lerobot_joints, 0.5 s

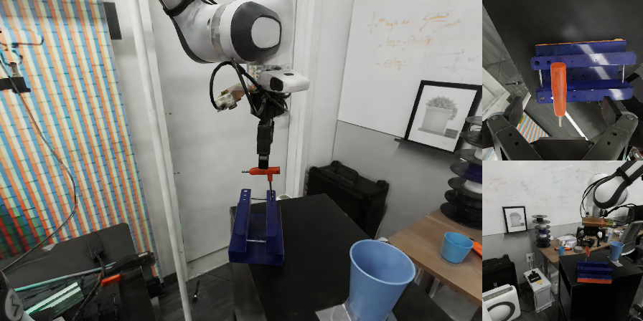R joints 5 8 10 -129 -2 137 53, 512 147 194, -1 2 -100, -61 -79 0, 88. Camera 206 -310 439, 43 81 -41, 88 -48 -2
{"j1.pos": 5.3, "j2.pos": 8.4, "j3.pos": 10.4, "j4.pos": -129.2, "j5.pos": -1.7, "j6.pos": 137.0, "j7.pos": 53.1, "grip.pos": 100}

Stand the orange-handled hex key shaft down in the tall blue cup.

{"j1.pos": 5.5, "j2.pos": 9.0, "j3.pos": 10.3, "j4.pos": -128.1, "j5.pos": -2.9, "j6.pos": 136.8, "j7.pos": 54.3, "grip.pos": 100}
